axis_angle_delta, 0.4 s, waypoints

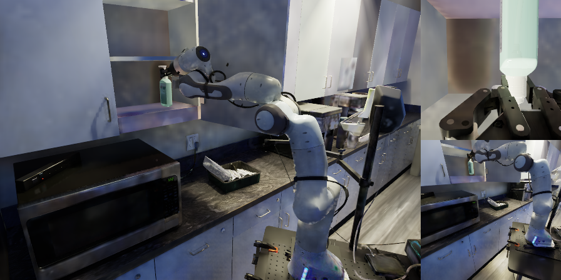R 767 -332 900, 81 -49 -31, 52 85 0, 27. Camera 111 872 999, 30 -90 -32, -95 -32 0

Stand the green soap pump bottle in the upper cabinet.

position: 2.2 -2.3 -1.8; rotation: -0.01 0.03 -1.00 3.7; gripper: 0.0
